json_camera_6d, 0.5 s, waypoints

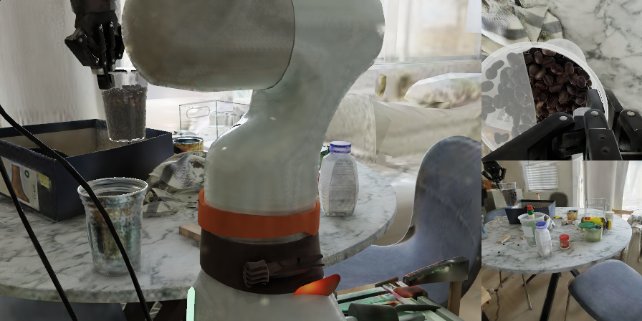R -226 -133 917, 7 93 35, -47 34 -81, 4. Camera 353, 0 -97 -25
{"arm": {"position": [-0.226, -0.133, 0.917], "rotation": [0.878, 0.110, -0.465, -0.473, 0.344, -0.812], "gripper": 0.004}}

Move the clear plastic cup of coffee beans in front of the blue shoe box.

{"arm": {"position": [-0.283, -0.033, 0.841], "rotation": [0.875, 0.119, -0.469, -0.480, 0.340, -0.809], "gripper": 0.000}}
